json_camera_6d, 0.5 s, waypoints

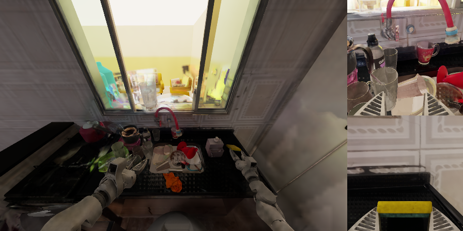R 516 295 808, 13 -40 91, 99 7 -11, 69. L -187 251 553, 21 -9 97, 97 13 -20, 52. Base. Camera 743, 0 -84 -55
{"right": {"position": [0.516, 0.295, 0.808], "rotation": [0.019, -0.914, -0.405, 0.991, 0.072, -0.114], "gripper": 0.069}, "left": {"position": [-0.187, 0.251, 0.553], "rotation": [0.113, -0.987, -0.112, 0.970, 0.133, -0.201], "gripper": 0.052}, "base": [0.000, 0.000, 0.000]}

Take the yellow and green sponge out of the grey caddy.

{"right": {"position": [0.516, 0.305, 0.805], "rotation": [0.019, -0.917, -0.397, 0.991, 0.069, -0.114], "gripper": 0.066}, "left": {"position": [-0.187, 0.251, 0.554], "rotation": [0.113, -0.987, -0.111, 0.970, 0.133, -0.201], "gripper": 0.052}, "base": [0.000, 0.000, 0.000]}
